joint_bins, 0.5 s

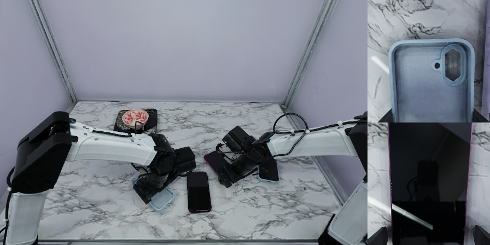R joints 42 96 51 -26 4 10, 264 -184 15, 30 16 -94, 51 -86 2, 89. L joints -64 119 86 -63 -17 -111, 202 94 26, 23 22 -95, 72 -70 2, 75. Camera -180 -1 645, 76 -1 -65, 0 -100 1

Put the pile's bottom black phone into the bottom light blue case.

127 128 125 133 128 128 242 127 130 124 133 128 128 174
